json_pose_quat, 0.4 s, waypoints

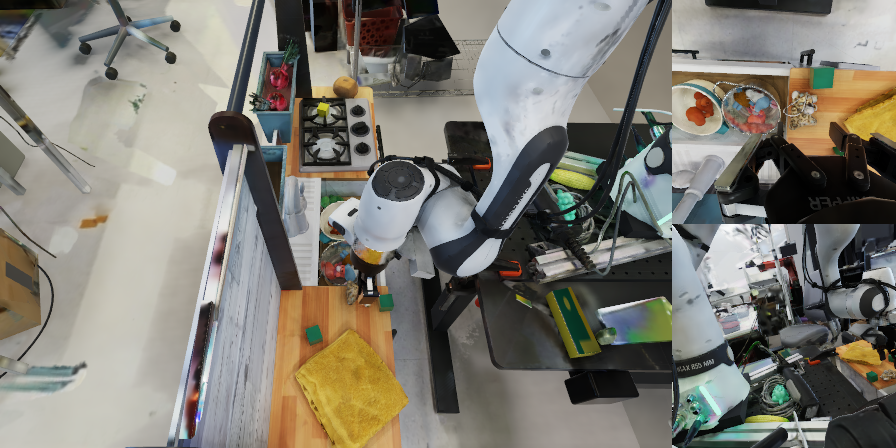R 554 150 74, 10 1 -100, -9 100 0, 66. Camera 589 478 815, 3 -54 -84, -100 -5 0
{"arm": {"position": [0.554, 0.150, 0.074], "rotation": [0.049, -0.046, 0.998, 0.001], "gripper": 0.066}}

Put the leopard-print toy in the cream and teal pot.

{"arm": {"position": [0.561, 0.155, 0.019], "rotation": [0.053, -0.048, 0.997, 0.003]}}
